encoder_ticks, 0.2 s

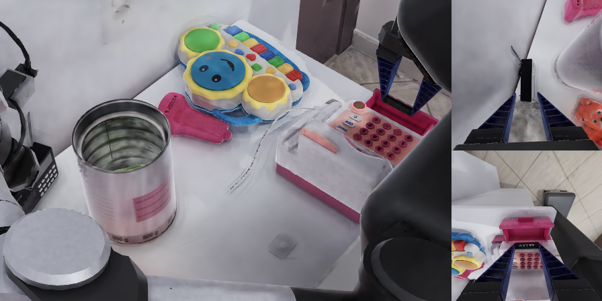R joints -58 -110 50 -132 -115 65 35, 242 -258 68, -1 21 -98, -100 -4 0, 49. L joints 83 151 95 -65 118 62 144, 553 238 100, 31 -35 -88, -92 -36 -18, 48. Camera -75 510 877, 43 -49 -76, -75 -66 0
1394,798,2615,550,734,2786,2451,49,2991,3769,3133,1308,3392,2758,3691,48

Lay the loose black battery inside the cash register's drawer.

1411,801,2633,543,760,2756,2459,7,2991,3769,3133,1308,3392,2758,3691,48
